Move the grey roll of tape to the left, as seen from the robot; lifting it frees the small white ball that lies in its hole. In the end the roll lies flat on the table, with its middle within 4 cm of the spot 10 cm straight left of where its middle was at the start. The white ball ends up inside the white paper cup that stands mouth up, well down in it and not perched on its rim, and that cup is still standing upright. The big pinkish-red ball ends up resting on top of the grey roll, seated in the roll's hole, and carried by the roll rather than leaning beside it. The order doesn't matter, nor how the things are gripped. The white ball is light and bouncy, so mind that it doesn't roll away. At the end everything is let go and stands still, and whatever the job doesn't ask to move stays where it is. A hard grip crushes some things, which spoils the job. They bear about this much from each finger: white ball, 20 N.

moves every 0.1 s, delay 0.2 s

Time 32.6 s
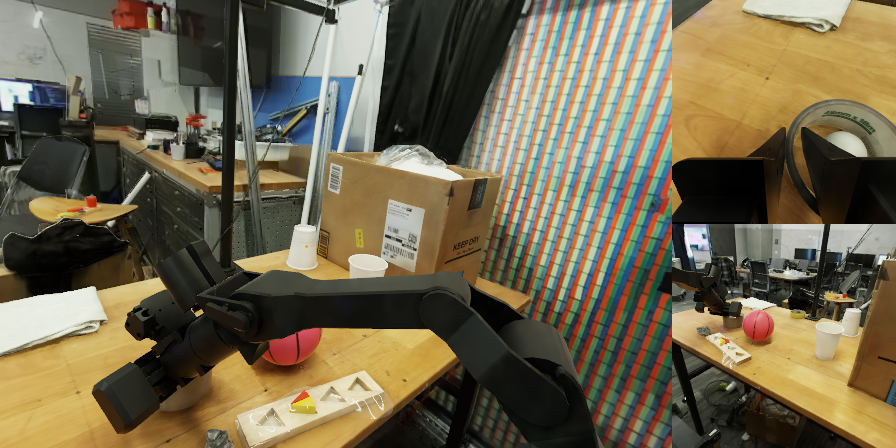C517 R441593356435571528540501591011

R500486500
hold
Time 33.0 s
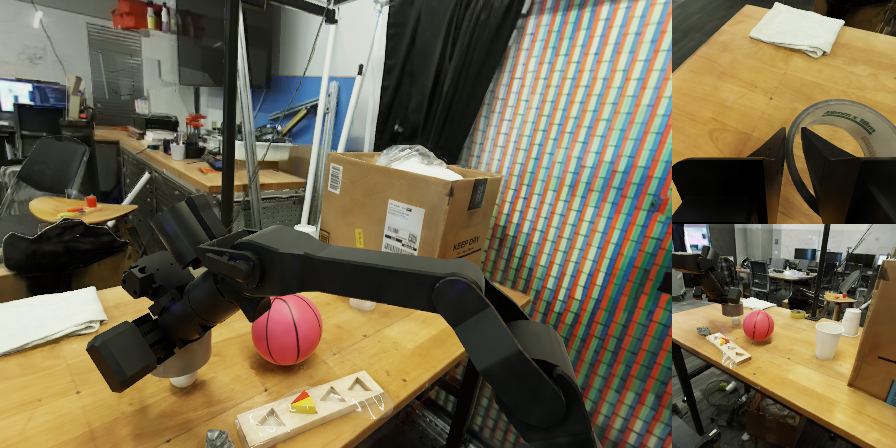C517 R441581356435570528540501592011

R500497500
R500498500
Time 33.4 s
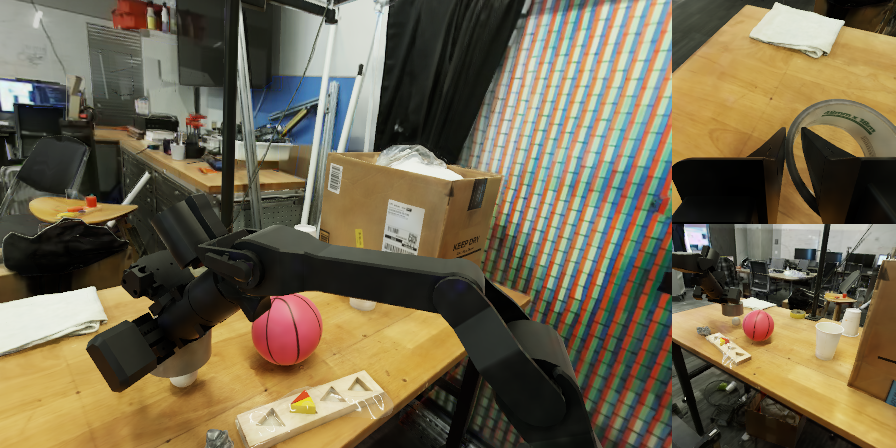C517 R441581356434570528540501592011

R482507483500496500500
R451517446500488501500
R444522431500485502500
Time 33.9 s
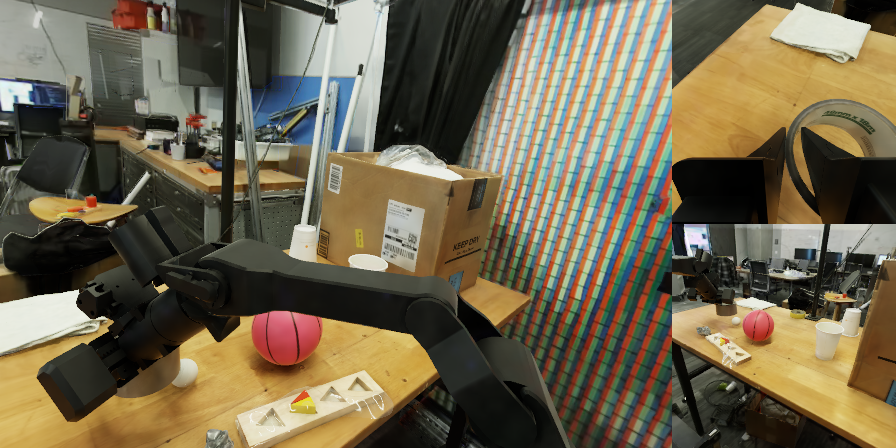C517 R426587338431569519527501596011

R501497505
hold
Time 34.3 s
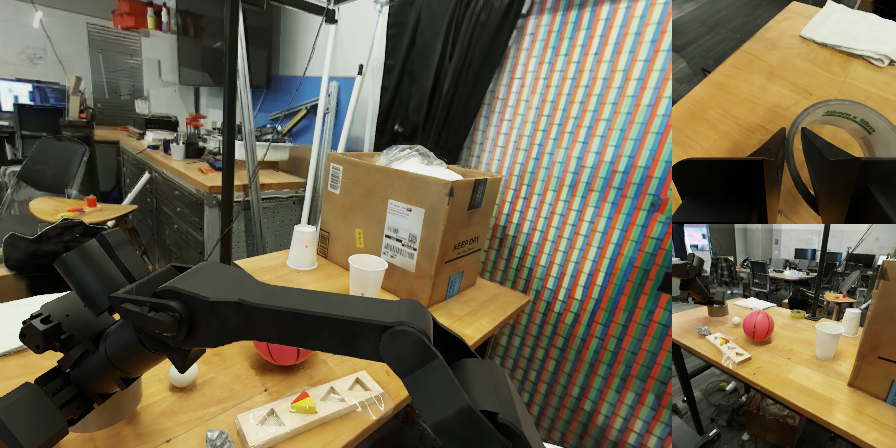C517 R424587337430569518527501596011

hold
hold
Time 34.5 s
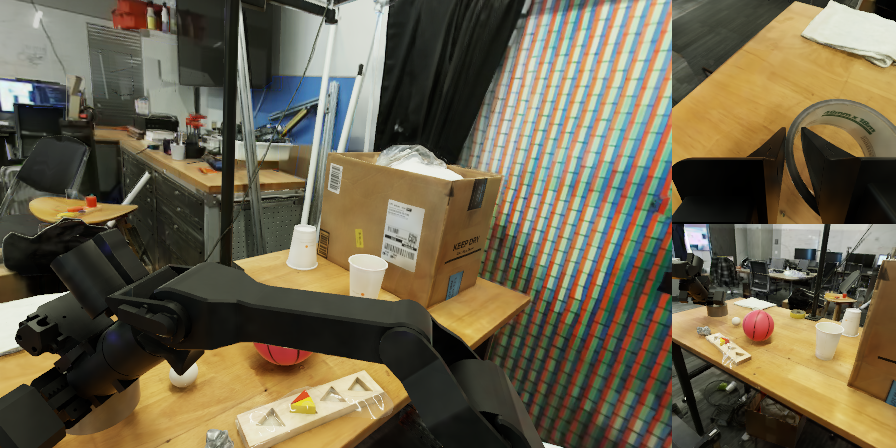C517 R424587337430569518527501596011

R500506500
R500512500
R500515500
R500516499500500499500
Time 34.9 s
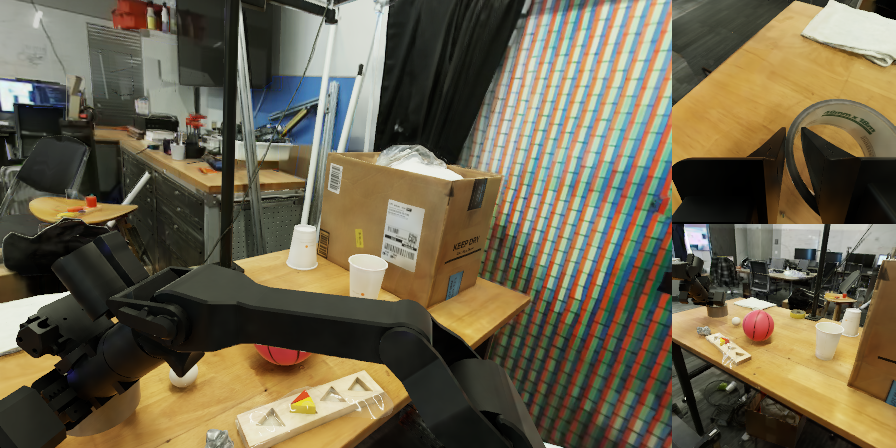C517 R424590337430569518527501596011

R500515499
R500510500
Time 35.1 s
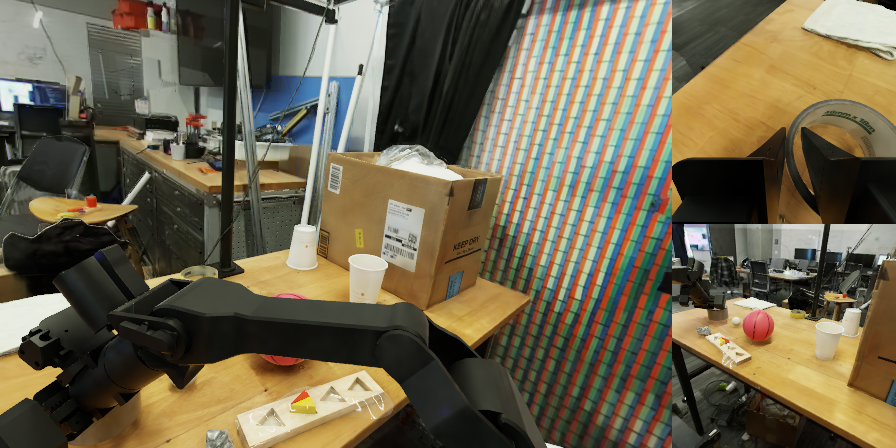C517 R424592337430569518527501596011

R500506500
R500503500500500499516
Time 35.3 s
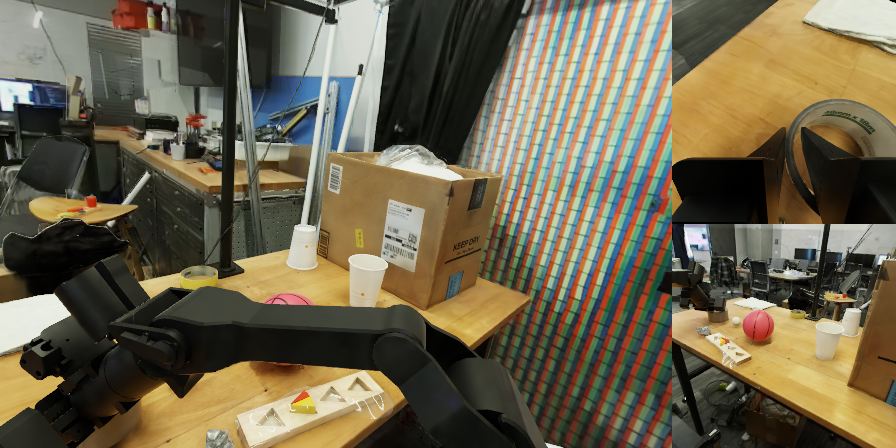C517 R425595337431570518527501596011

R501502500499500499516
R500500499500500500510
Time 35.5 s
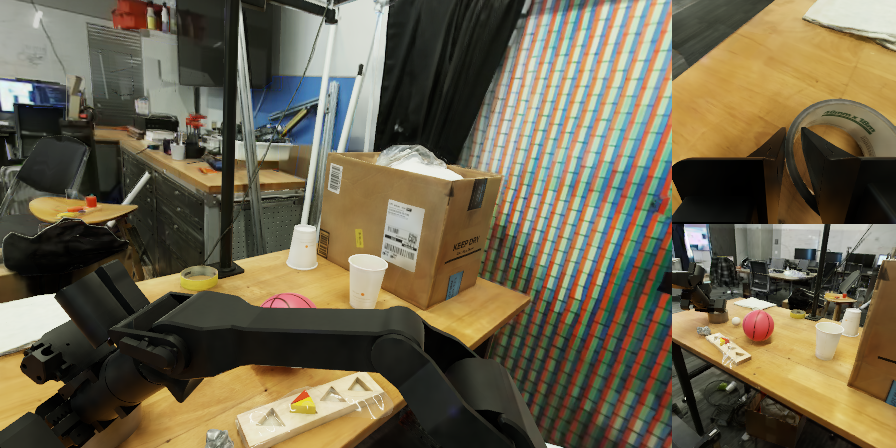C517 R424595337431570518527501596016

hold
R500502500
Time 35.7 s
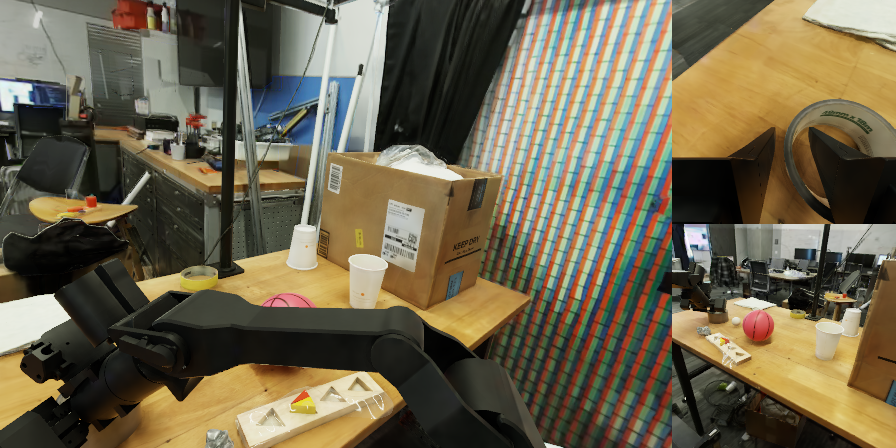C517 R425595337431570518527501596028

hold
hold
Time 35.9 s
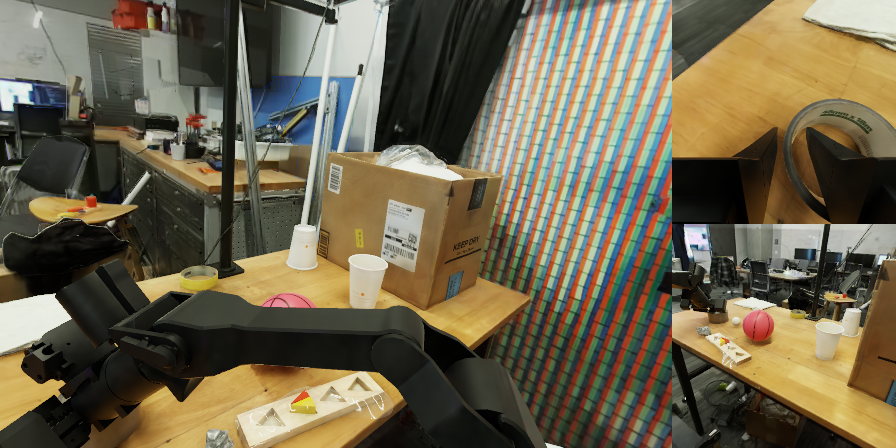C517 R425595337431570518527501596026

R506486498
R511471498
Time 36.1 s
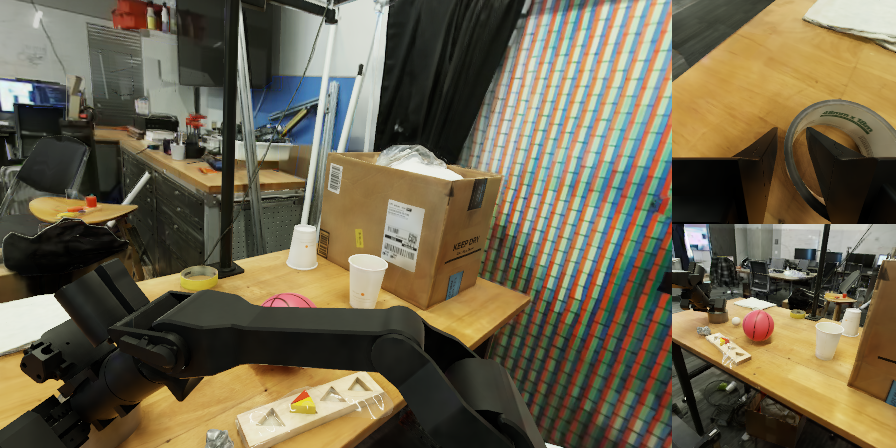C517 R425595337431570518527501596026

R511459501502506504540
R509455507505512509540
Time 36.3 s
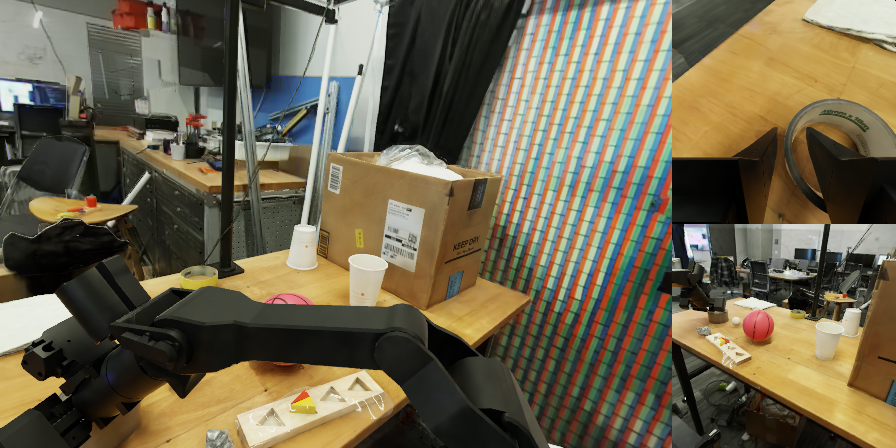C517 R427590336431570518527501596026

R508456508506515511540
R509457509507515512524
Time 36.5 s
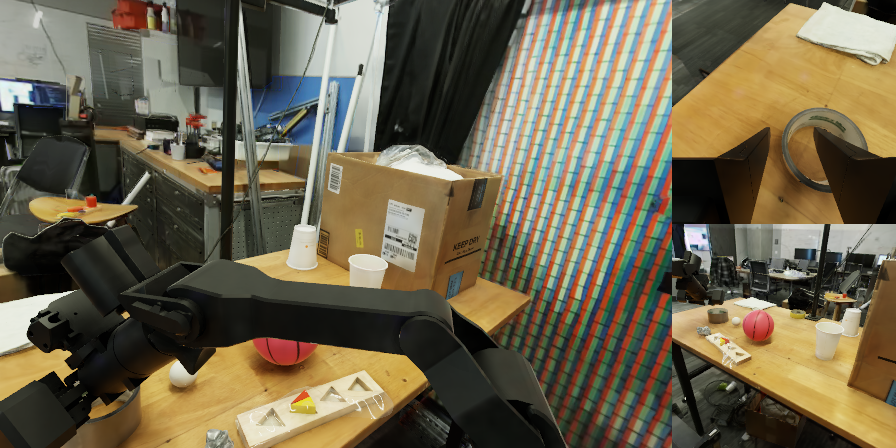C517 R428583337430567523531500595051

R505475505504509507509
R501492502501503502500
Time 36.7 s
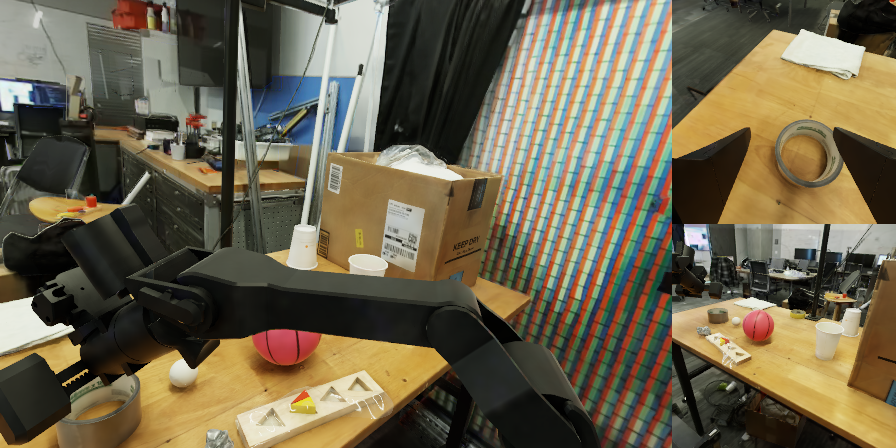C517 R430574339428560534541498591080

hold
hold
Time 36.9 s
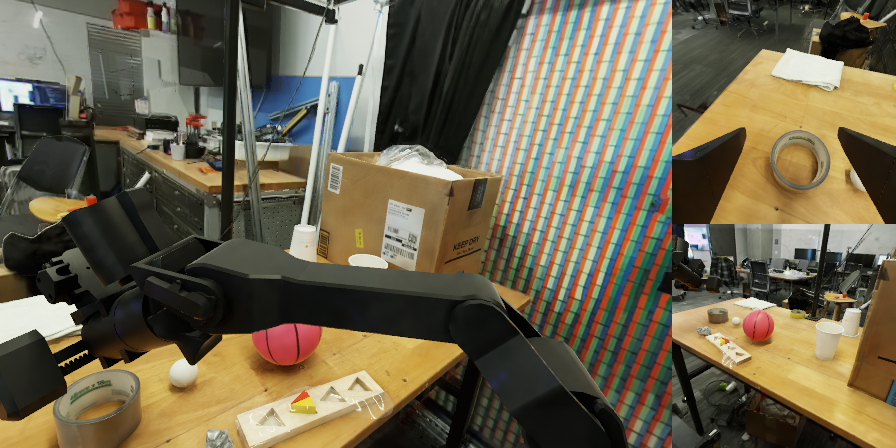C517 R430570340427556539546498589085

hold
hold
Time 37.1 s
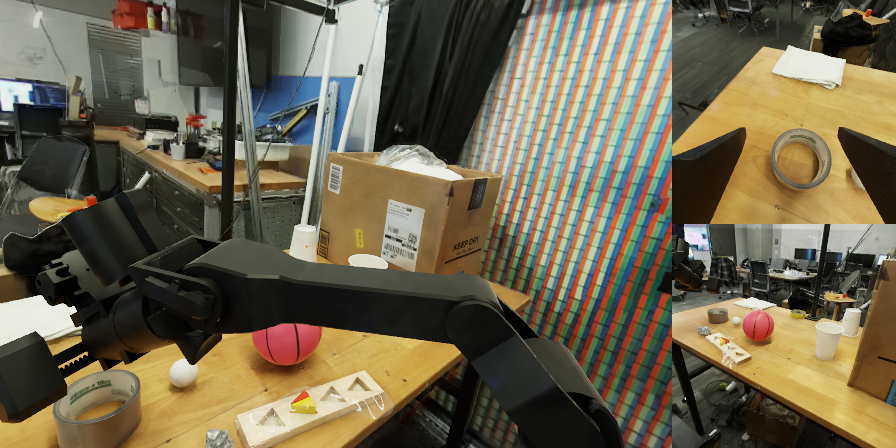C517 R430570340427556539546498589085

R502498503
R507499513500501502500
R514500527500503503500
R522499539501505504500
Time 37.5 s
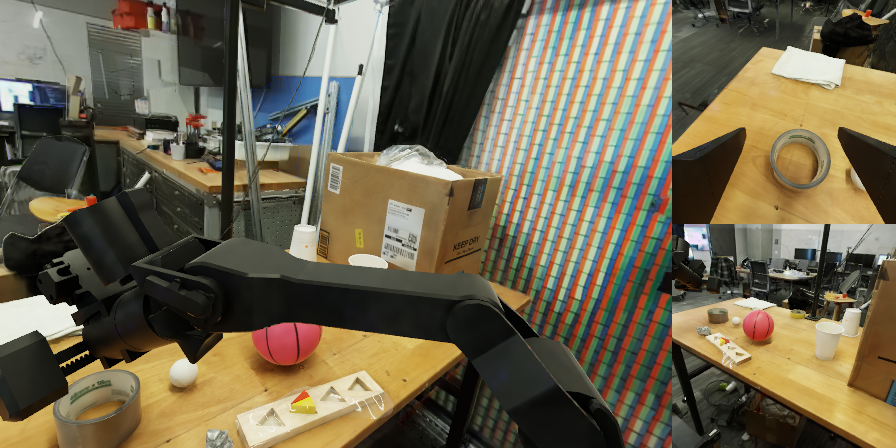C517 R431570341427556539547498588085

R531499547501506504500
R538499551501507505500
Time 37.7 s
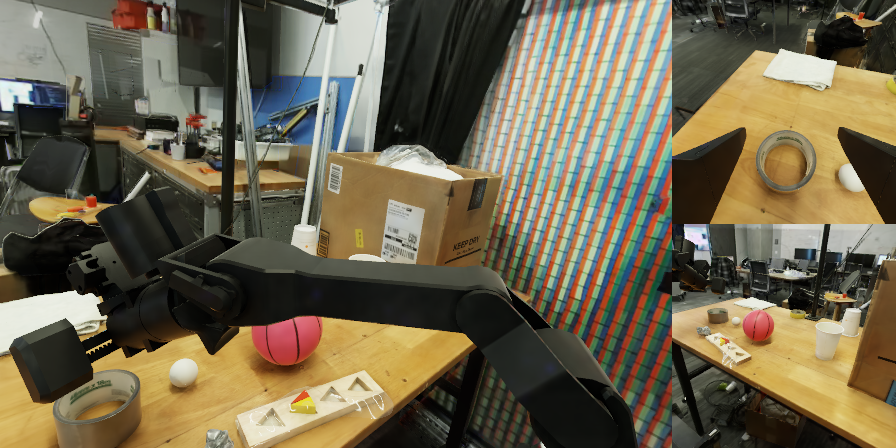C517 R434569348427554541549499587085

R545500553502507506500
R551502551503507506500
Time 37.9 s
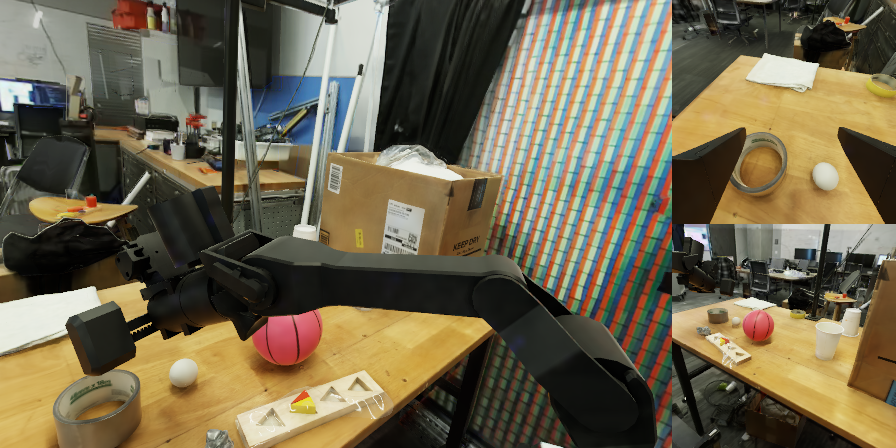C517 R441569358427551545553500585085

R555501547504507506500
R556502540504508505500
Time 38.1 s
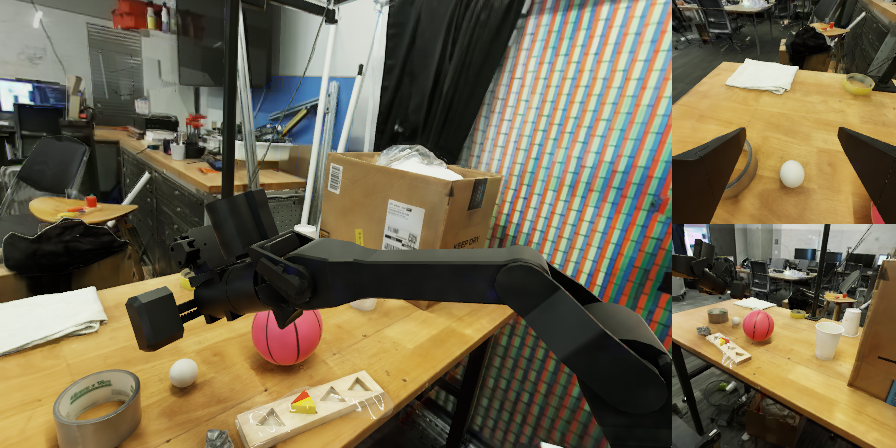C517 R454568371428546551558501581085

R555503534504507505500
R551503526504506504500
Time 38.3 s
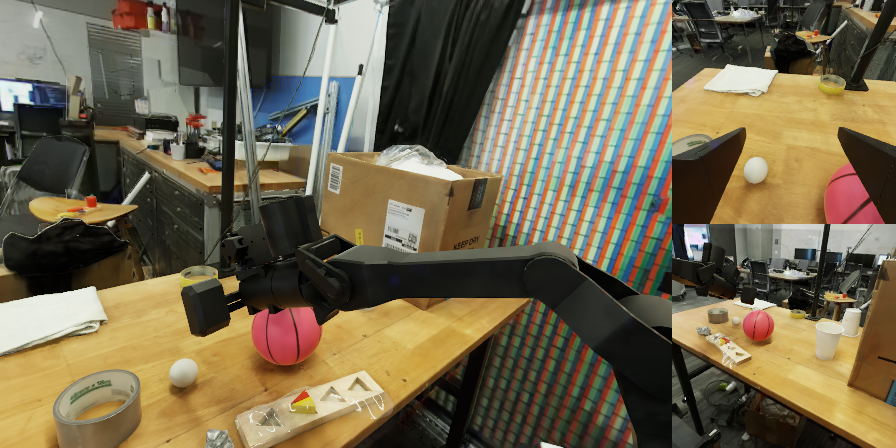C517 R463568378429543555562502579085

R543503519503505503500
R532503511502503502500
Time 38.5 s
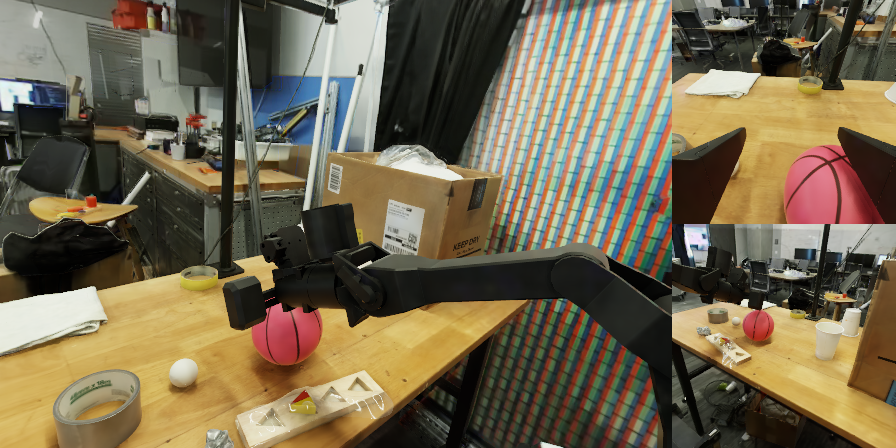C517 R476569386430538561566502575085

R520502507501502502500
R507502502
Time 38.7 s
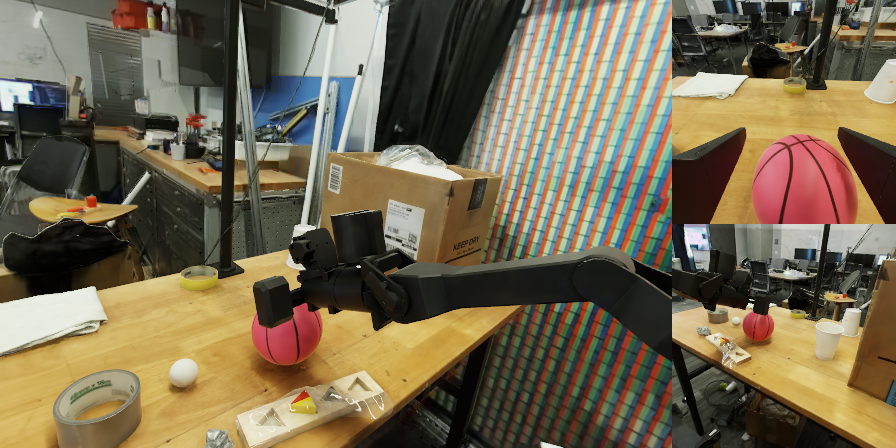C517 R484569389432536564569501573085

hold
hold
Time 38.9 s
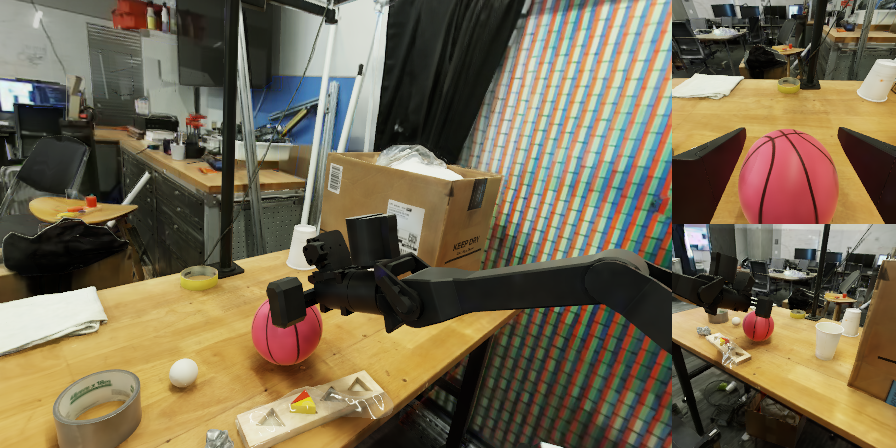C517 R486569390432535564569502572085

hold
hold
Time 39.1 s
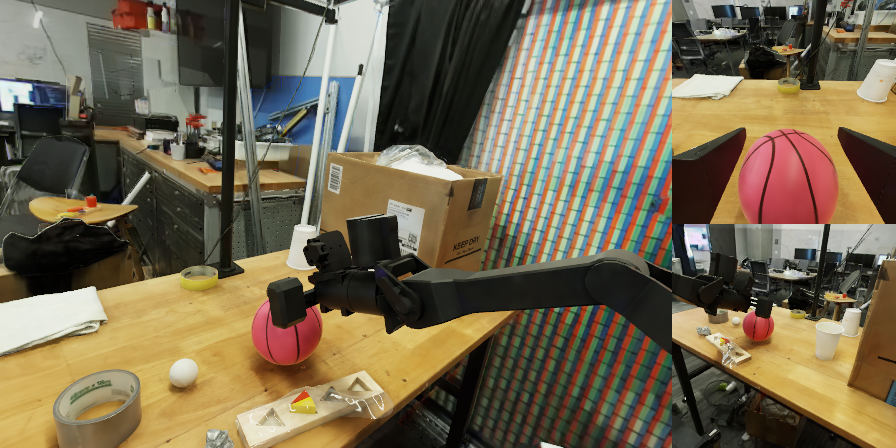C517 R485569390432535564569502573085

R499506501
R497512502
R496515502
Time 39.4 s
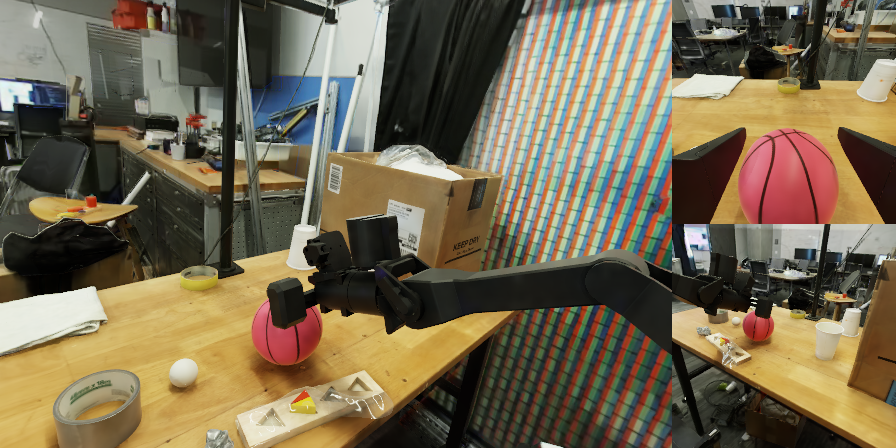C517 R485569390431534564569502573085

R495515502
R495514503
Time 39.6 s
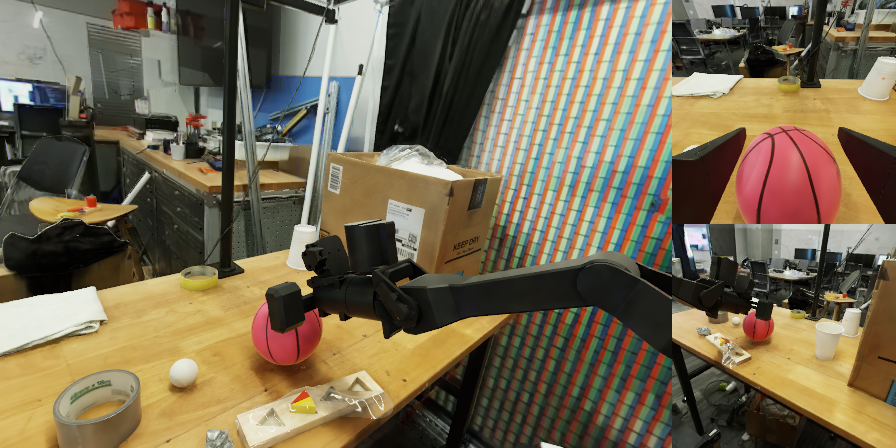C517 R484573390431535564569502573085

R497509502
R498510502
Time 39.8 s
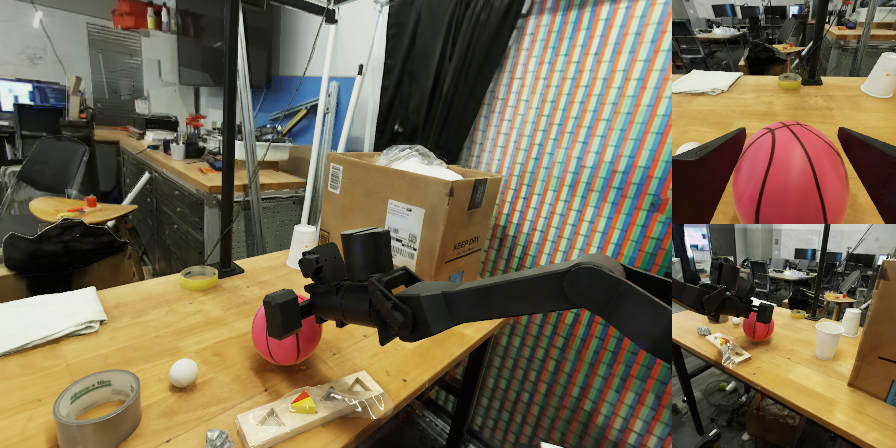C517 R484575390431535564569502573085

R497513502
R496515502
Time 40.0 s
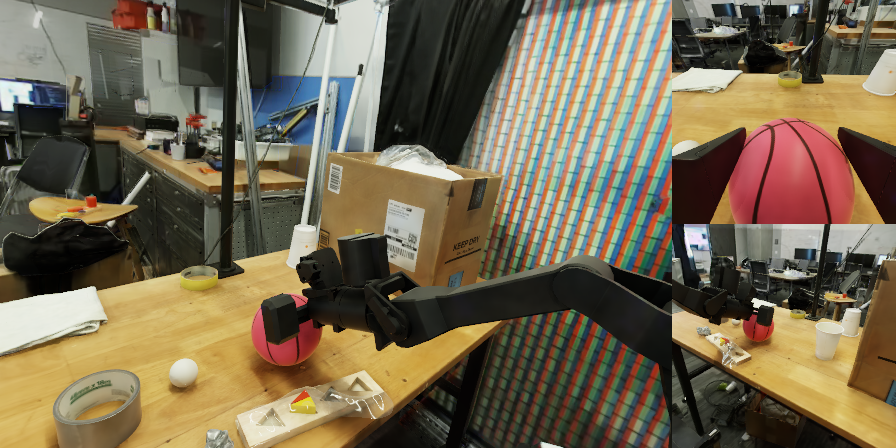C517 R483577391431534564569502573085

R496517503
R496519503
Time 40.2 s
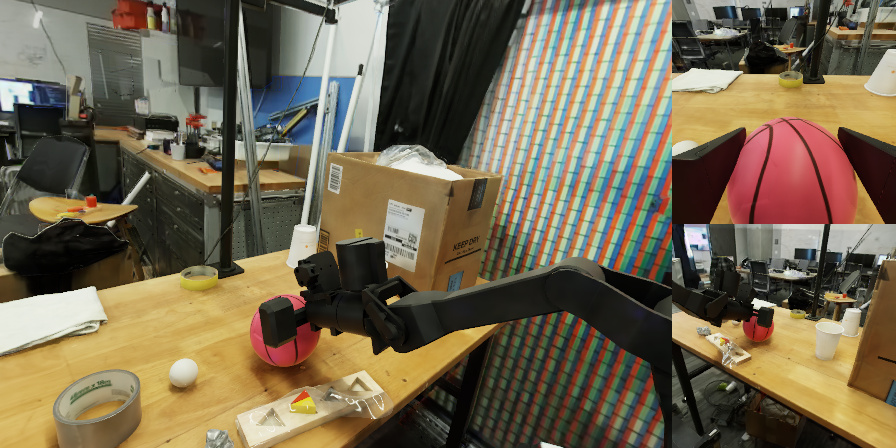C517 R482578391431533564568502573085

R497515501
R500513500499500498492
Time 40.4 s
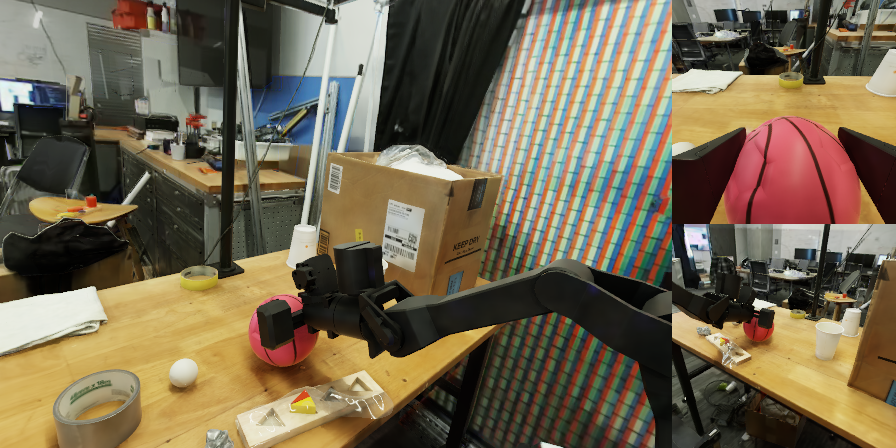C517 R481579392430532565568502573085

R501509500499500498492
R501510499498500498484
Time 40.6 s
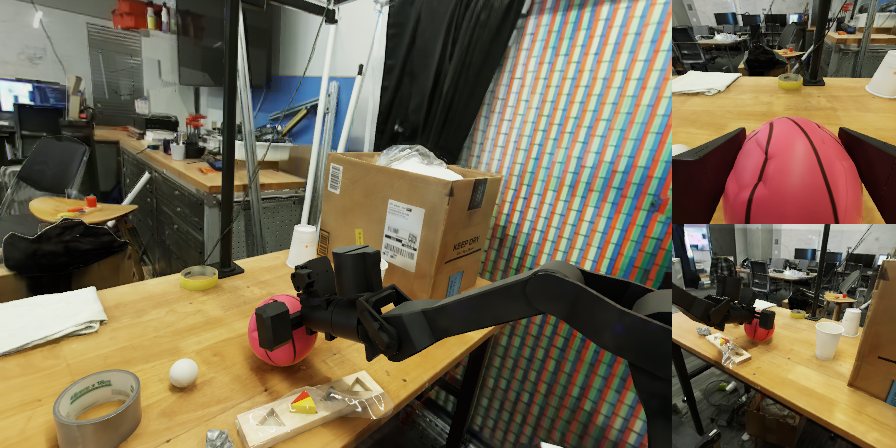C517 R481579393430530565569502573084

R502510500498500498484
R502510499498500498484
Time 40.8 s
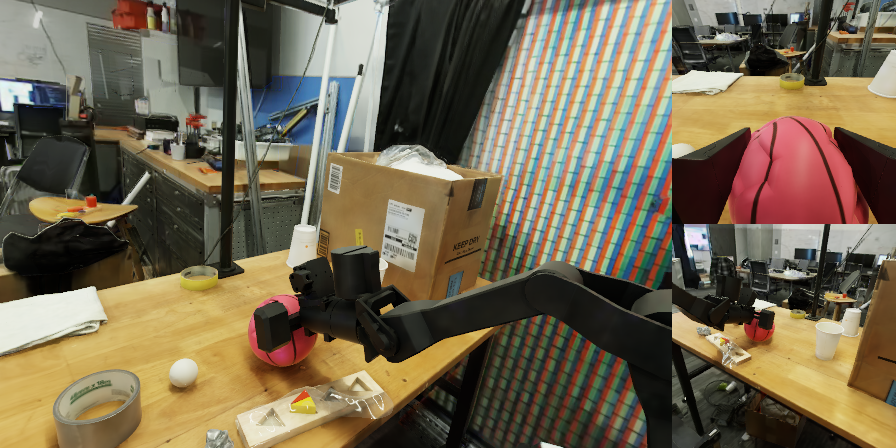C517 R480580392430530564568502573075

R502510500499501498484
R501508499499500498492
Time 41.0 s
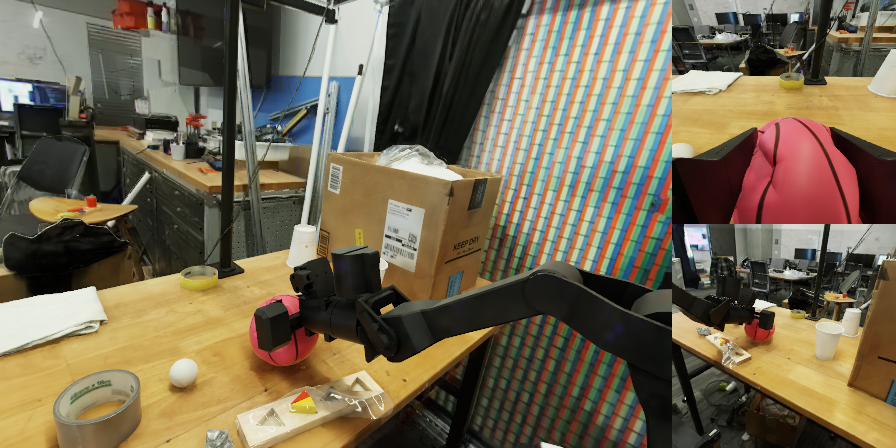C517 R481580392430531565568502573062

R501509499498500498484
R501509499498500498492
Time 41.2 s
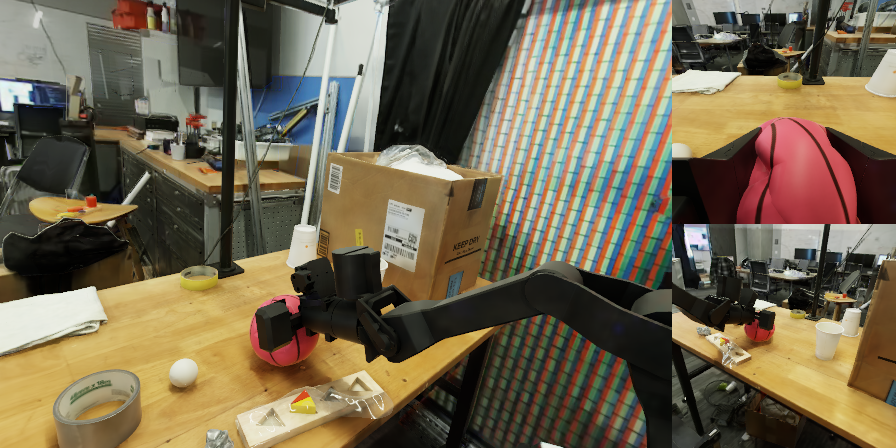C517 R481580393431530566569501572054

R500508499498500498492
R501485499499500499484
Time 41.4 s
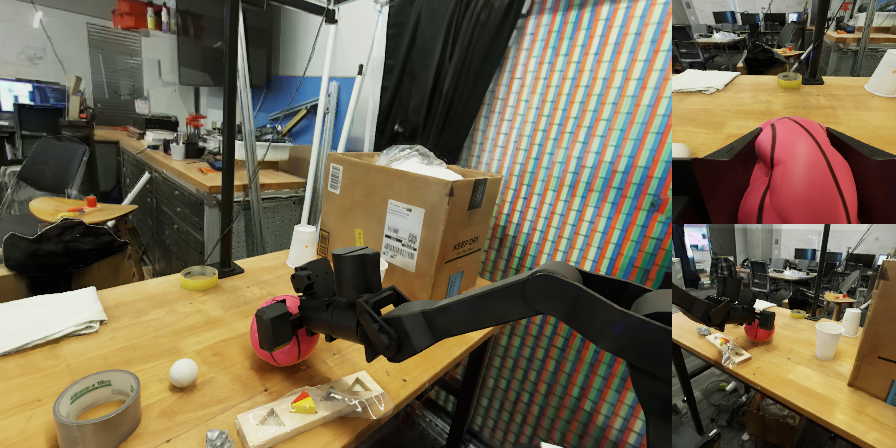C517 R481580393431531565569501572053

R501464499499500499492
R492465492499492499492
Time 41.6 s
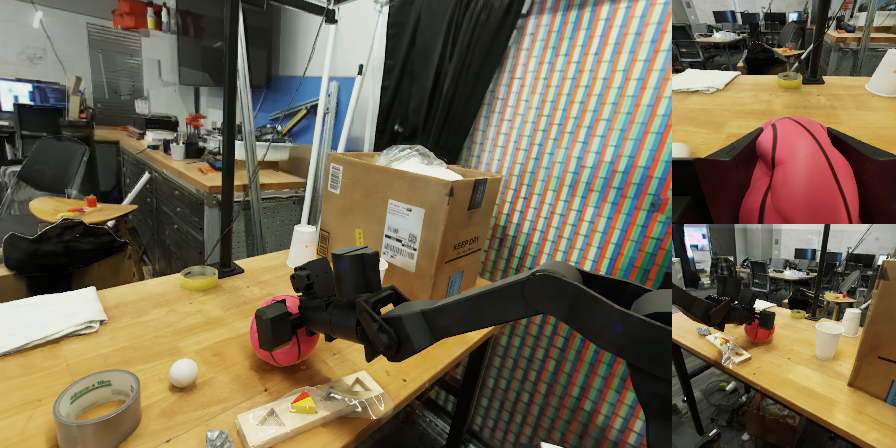C517 R481579393431532565569501572052

R483473485500484500492
R487488489500487500490
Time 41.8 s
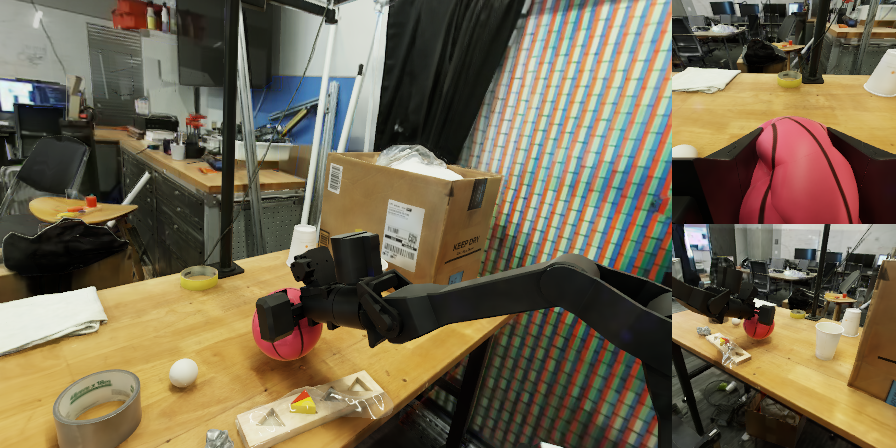C517 R481572392430535563567501574052

R496496496500495500490
hold
